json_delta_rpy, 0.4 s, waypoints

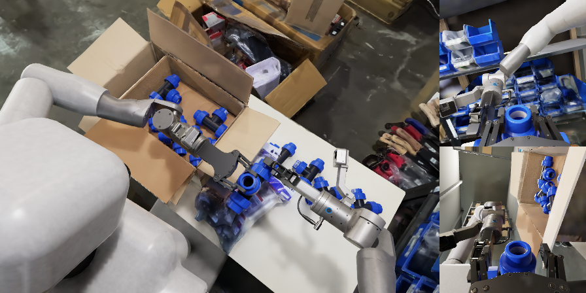R 338 -185 404, 15 98 -12, 16 -14 -98, 72. L 260 -160 456, -16 -98 15, -98 13 -17, 37. Camera 108 -176 1058, 30 18 -94, 50 -86 0

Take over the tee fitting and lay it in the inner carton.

{"right": {"position": {"x": -2.4, "y": -13.3, "z": 12.9}, "rotation": {"roll": 0.0, "pitch": -0.1, "yaw": 0.2}, "grip": 1.00}, "left": {"position": {"x": 1.0, "y": 13.1, "z": 9.9}, "rotation": {"roll": -0.2, "pitch": -0.2, "yaw": 0.0}, "grip": 0.00}}
